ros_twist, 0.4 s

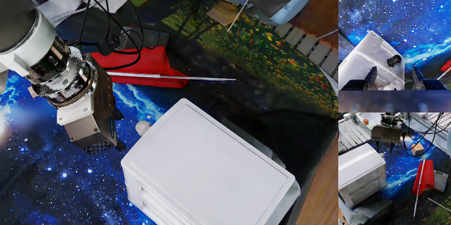R 577 85 145, -22 36 -91, -71 -70 -11, 60. Camera 775 327 754, -41 -28 -87, -61 79 4

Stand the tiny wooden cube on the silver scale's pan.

twist: {linear: {x: 0.033, y: -0.014, z: 0.043}, angular: {x: -0.18, y: -0.13, z: 0.40}}
gripper: {position: 0.060}
